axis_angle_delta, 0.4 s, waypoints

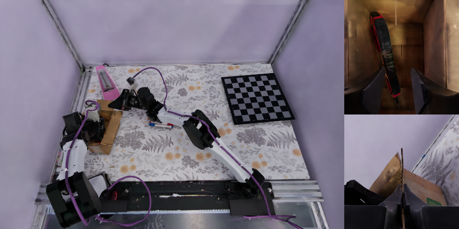R 378 313 133, 25 97 -1, 49 -13 -86, 3. L 263 360 89, 71 -13 -69, -18 -98 1, 37. Camera -169 14 958, 51 1 -86, 0 -100 -1

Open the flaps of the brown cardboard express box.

right position: 0.0 0.0 0.0; rotation: -0.10 -0.72 -0.68 0.3; gripper: 0.0
left position: -0.2 0.0 1.8; rotation: -0.34 0.60 0.72 0.7; gripper: 3.7
